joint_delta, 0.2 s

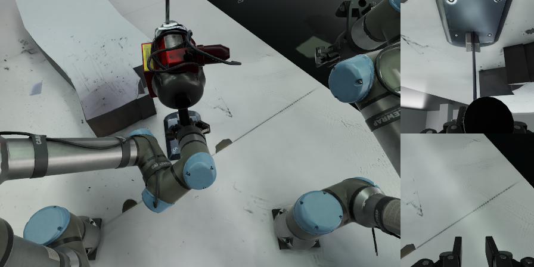R joints -72 -55 -111 -78 83 16, 380 -439 429, 49 1 -87, 0 -100 -2, 30. L joints -152 -93 -126 -23 143 123, 303 -10 259, 83 14 -54, -17 99 0, 38. Camera -177 -43 925, 55 -2 -84, -5 -100 -1

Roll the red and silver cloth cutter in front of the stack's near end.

R500500500500500500499 L500516482512496512491
